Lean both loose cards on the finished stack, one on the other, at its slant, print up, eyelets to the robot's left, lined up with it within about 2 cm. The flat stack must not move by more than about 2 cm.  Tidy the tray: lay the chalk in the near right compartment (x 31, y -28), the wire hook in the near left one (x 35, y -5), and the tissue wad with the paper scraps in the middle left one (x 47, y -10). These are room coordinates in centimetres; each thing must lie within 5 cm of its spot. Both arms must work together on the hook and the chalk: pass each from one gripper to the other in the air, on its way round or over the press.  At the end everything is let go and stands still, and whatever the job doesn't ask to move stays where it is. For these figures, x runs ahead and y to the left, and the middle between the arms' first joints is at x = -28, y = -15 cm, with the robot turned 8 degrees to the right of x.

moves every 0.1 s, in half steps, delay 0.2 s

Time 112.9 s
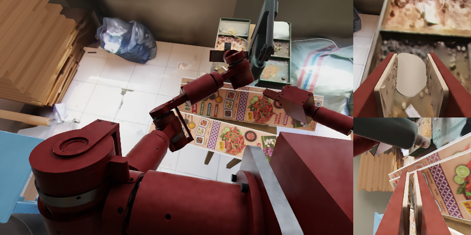C567 R567650335443544570554584491002e675635265 L541672399508574567599500488022e479628307

hold
hold
R490498491495508507499 L506498511502514500500
R483498485490518516499 L511496520504526499500
R488498490496512511499 L516496536504536497500
R495500497 L522496549504544497500
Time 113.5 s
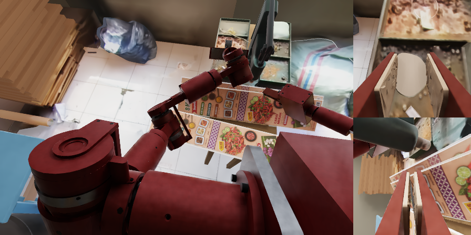C567 R566650335446543572548586485002e673636263 L542671401514573566598500479022e476627309

L520494549504530497500
Re506492511 L516494548504518497500
Re506490513 L514498546502516500500
L515496544502514500500
L512502538502510498500
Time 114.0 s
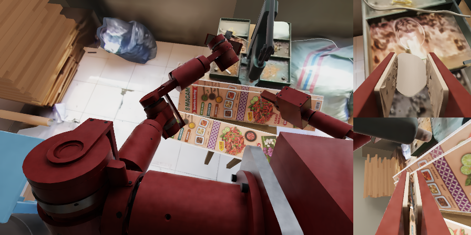C567 R565649334446542573547587484002e670638261 L545670414533571562588500453022e474620315

L509508533500506498500
L507512527500506500500
L510512523
L506520511
Re506492511 L504526501
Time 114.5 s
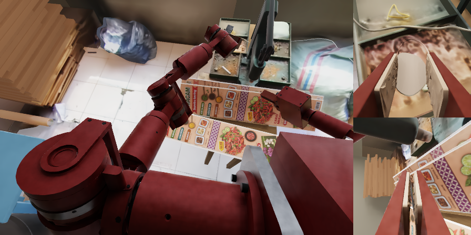C567 R565649334446542573547587484002e671638261 L548673423537571560585500447022e481614319

Re506490513 L500522500
L502514500
L500508500500502500514
L500502500500502500514
L500500500500500500505
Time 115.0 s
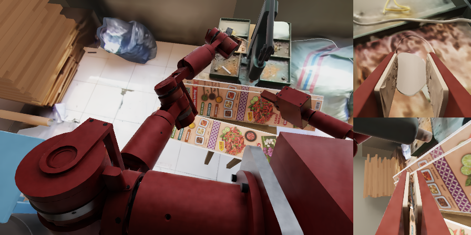C567 R565649334446542573547587484002e671637263 L549677423538571560584500446031e485613319

hold
hold
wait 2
L497486494
L494472491
L489458482497500492500
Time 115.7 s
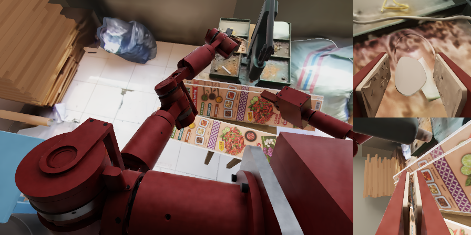C567 R565649334446542573547587484002e671637263 L550676422539570559584500445035e482614318

L495448470491500485500
L494454438483498470500
L489466411474496456500
L483474399471496450500
L487470395471498448500
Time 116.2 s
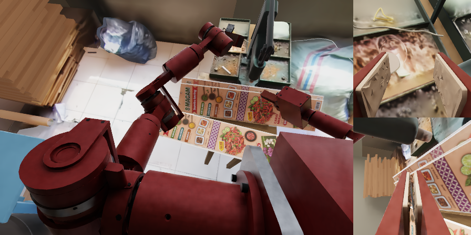C567 R565649334446542573547587484002e671637263 L549664409554567551581475448036e466621314

L486472391471498446495
L488472392471496446495
L488476392469498448500
L488476390469498450500
L496480387472498452500
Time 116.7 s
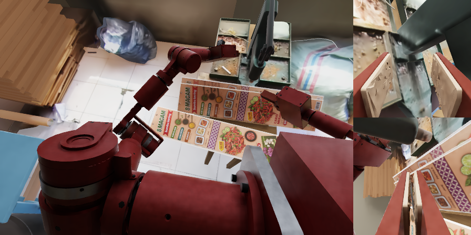C567 R565649334446542573547587484002e671637263 L546655380582544537556425464032e447637294

L501486386474498454500
L505494384474498456495
L509498381475498460495
L514502378475498461500e522526365
L517504380478498463500e536518362
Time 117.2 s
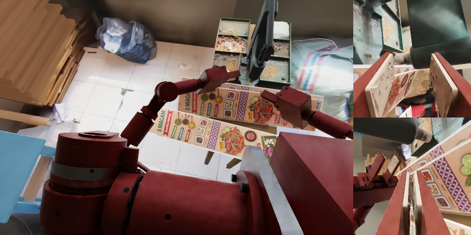C567 R565649334446542573547587484002e671637263 L546651349594514532520403485028e442646265

L523504397481498469500
L527506417484498474500
L535500454489500482500
L539498481492500491500
L521498494
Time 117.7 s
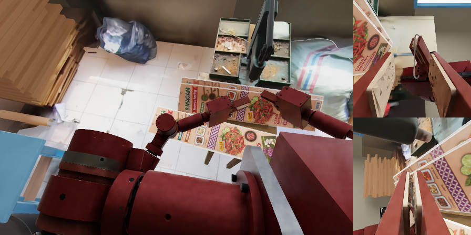C567 R565649334446542573547587484002e671637263 L552652325594494532493400501027e450650240

L506500497
hold
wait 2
L513498506
L527498514
L527498514
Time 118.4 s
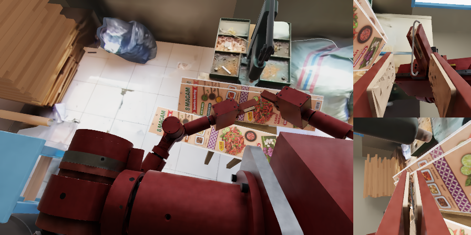C567 R565649334446542573547587484002e671637263 L556651326594493533492400501027e454650239

L524496510
L515498506500500500473
L507498503500500500473
hold
hold
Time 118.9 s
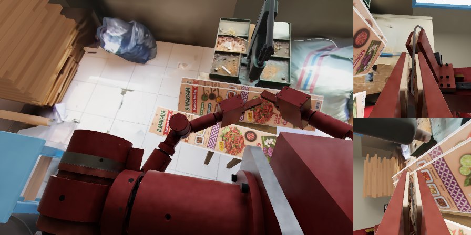C567 R565650334447543573547587484002e671637263 L561651328594493533492400502002e456651242

hold
hold
R502500500500500500514
R500500500500500500514
hold
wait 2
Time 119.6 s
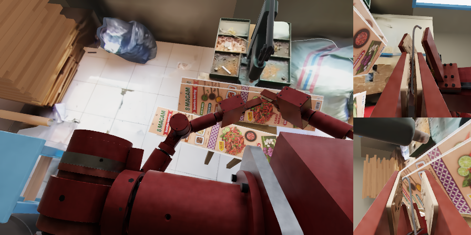C567 R565650334447543573547587484015e672637263 L561651328594493533492400501002e456651243

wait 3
R510492484498498498500
R517486469497496496500
R512488464497492492500 L476502504507504505498
R504490461496490490500 L454504506512508512498
R497492458496486487508 L441502526523516527498
R493494457493484485508e508462547 L438502545535524539498
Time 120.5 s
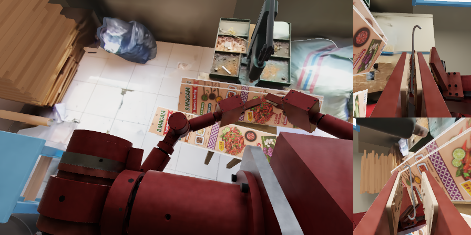C567 R567647326445547569552584484015e675634266 L557651328595495530495400498002e452650248

R493494457493484485506e503458552 L443504560539526542498
R493492457493482485505 L450508565540528544498
R496494476497490492500 L464514575539526542498
R499498494 L474518585539526542498
L485526592537526542498
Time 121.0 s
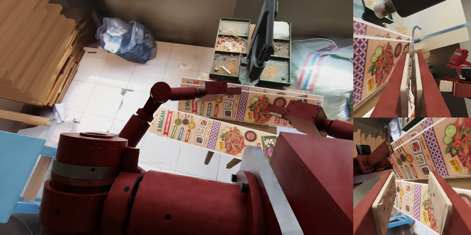C567 R566645316442557558564576488027e676627274 L543653344596526510528412461002e439643275

Re503482518 L492528599539526542498e540448619
Re504478522 L494530600539526542498e550444607
L496528600539528542498
L496528598537526542498
L496528600537526542498
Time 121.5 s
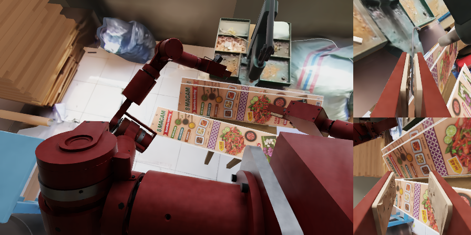C567 R566646316443557559564576489027e676624277 L540662369579561503542449425002e447628305

Re503480520 L497528602539526542498
Re501478520 L496526600537526542498
L497530578530520534498
L501532557522514523498
L503534528510508513498
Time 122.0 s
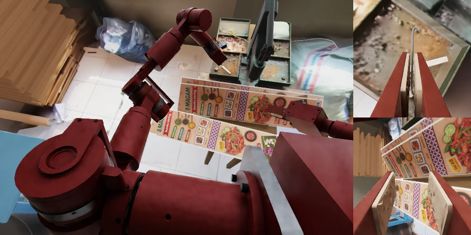C567 R566646316443558559564576488027e677622279 L539671395553584513533493406002e464612322

Re501480518 L499536508
Re501478520 L502526502
L502520500
L500510500502500500514
L500504498500500500509
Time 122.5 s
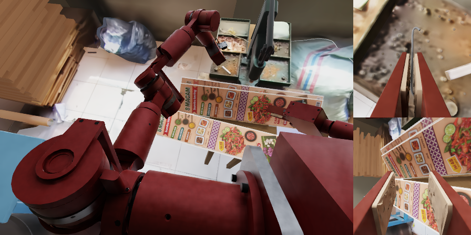C567 R566646316443558559564576488027e677620281 L538679399548587515530500405002e472609324

Re500484514
Re500486512
hold
hold
hold
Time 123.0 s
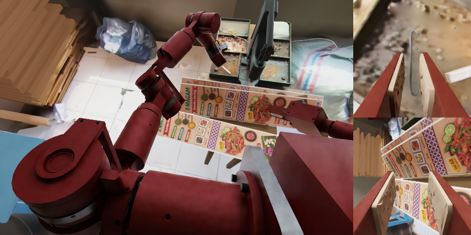C567 R566646316443558559564576488027e677619282 L539680398548587515530500405011e472610324

L496486499
L489472498
L493464495498490500500
L495460495494478501500
L501474492488464500505
L504492489482450501505
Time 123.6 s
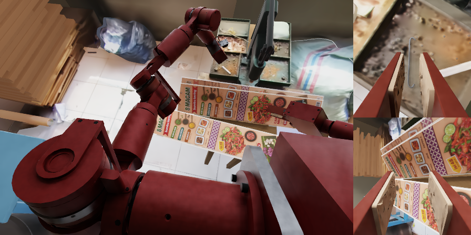C567 R566646316443558558564576488027e677619282 L539672397547587516538497407011e468610323

L504496487482446503506
L506496485482444501505
L506496485480446501506
L506496487480446503505
L506496485482446503505
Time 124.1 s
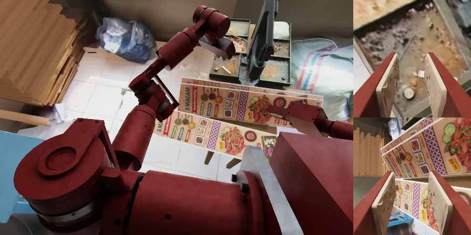C567 R566646316443558558564576488027e677618282 L538671394535591522580483442024e468612322

L506494485482444501500
L506492487482444501506
L508492485482446501505
L508494485480446501505
L508494485480446501500
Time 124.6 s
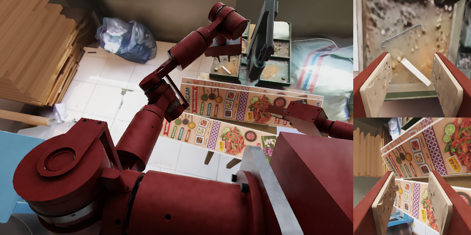C567 R566646316443558558564576488027e677618282 L540669389522595520598478496033e477610322

L508492487482446501506
L508494487482446501505
L508500487484454501505
L506506489486462502500
L503518493492476501500
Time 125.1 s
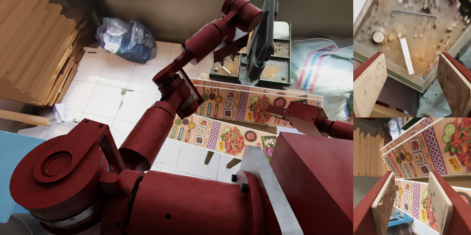C567 R566646316443558558564576488027e677618282 L541668386513598512586483548045e486606323

L503528495496488501500
L502524498498494500500
L500514500
L500506500
hold
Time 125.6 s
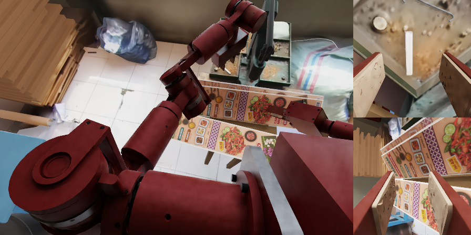C567 R566646316443558558564576488027e677618282 L542673385511599509579486559045e490605322

Le495494505
Le495494505
hold
hold
hold
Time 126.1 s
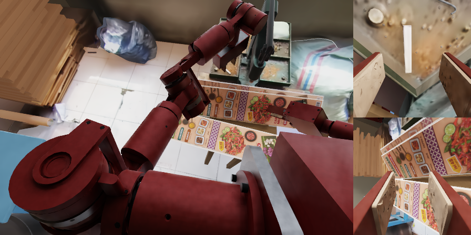C567 R566646316443558558564576488027e677618282 L543673384511599509580486559045e490605322

hold
hold
hold
hold
L495510507500500500471
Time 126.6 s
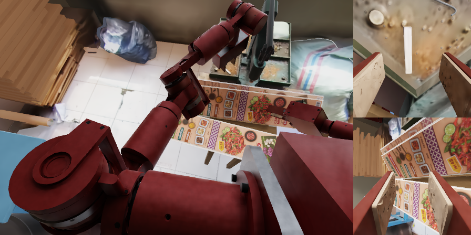C567 R566646316443558558564576488027e677618282 L543673384511599509580486559045e490604322

L490518512498500498471
L490522512498500498492
L492524511
L493524507
L497520505
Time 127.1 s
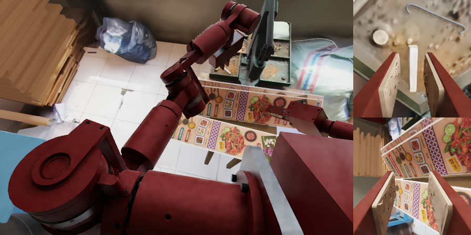C567 R566646316443558558564576488027e677618282 L540678387511599508579486559018e491604322

L500514502
L502508500
L500504498500500500482
L500502500500500500482
L500500500500502500493
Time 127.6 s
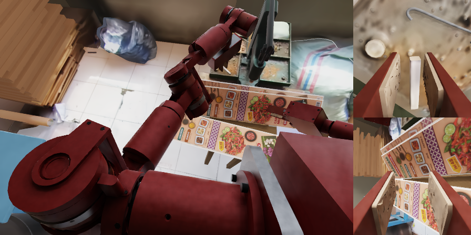C567 R566646316443558558564576488027e677618282 L540681388512599508579486559007e493603322

L500500500500502500493
L500500500500500500493
L502492500
L500486500
L498476500
